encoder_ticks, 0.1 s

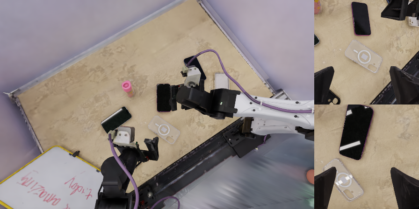R joints 43 80 58 -38 24 57, 270 -114 133, 59 0 -81, -28 -94 -21, 90. L joints -33 52 45 -24 15 -14, 215 101 215, 53 -67 -52, -59 -73 35, 90. Camera 185 62 837, 17 -11 -98, -54 -84 0
2537,2961,2710,1614,2317,2692,90,1671,2635,2554,1771,2221,1886,90

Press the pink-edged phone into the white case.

2498,3088,2815,1609,2293,2714,90,1671,2635,2554,1771,2221,1886,90
